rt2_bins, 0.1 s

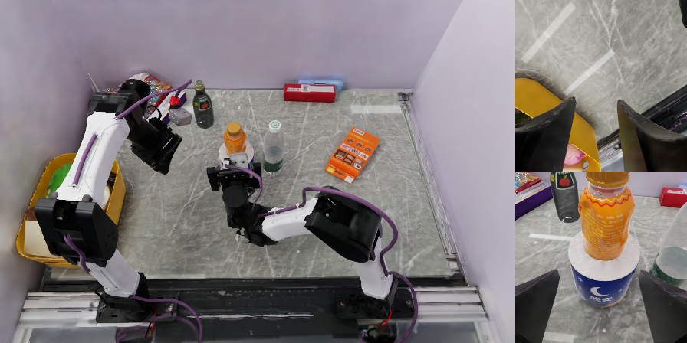R 348 59 142, 100 9 -3, 9 -100 5, 85. L 313 247 208, 21 -28 -93, -68 -73 6, 47. Camera -185 19 961, 53 -2 -85, -2 -100 2

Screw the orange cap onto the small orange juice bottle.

0 128 128 128 128 128 128 0 128 128 128 128 128 128 120
